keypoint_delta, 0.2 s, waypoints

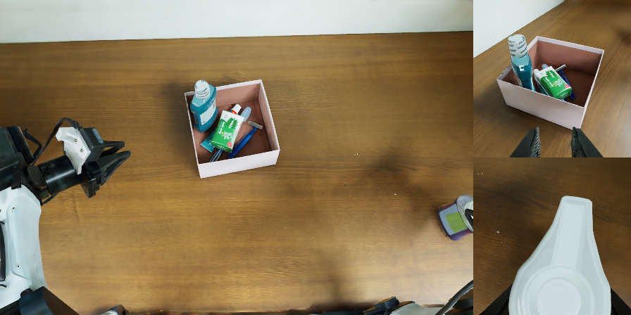R 508 786 194, -20 66 72, 96 -1 27, 46. L -204 675 282, 78 34 53, 56 1 -83, 20. Camera 907, 1 93 37, 100 -1 0

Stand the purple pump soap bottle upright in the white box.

R500489502517500506489498498 L500500500498500504503500496
